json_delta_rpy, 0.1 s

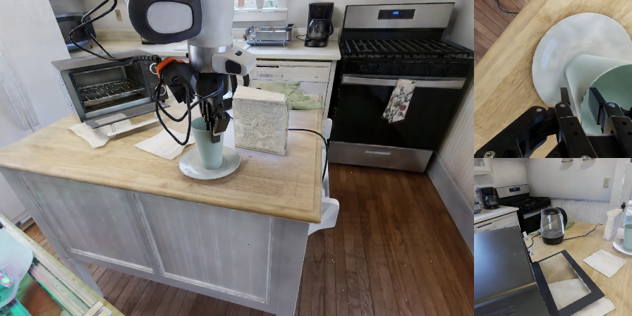R 451 -211 118, 7 11 -99, 52 84 14, 27. Camera 15 -555 408, 71 45 -55, 52 -85 -3

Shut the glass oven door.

{"arm": {"position": {"x": -1.6, "y": -0.9, "z": 6.9}, "rotation": {"roll": -0.2, "pitch": 0.4, "yaw": 0.0}}}
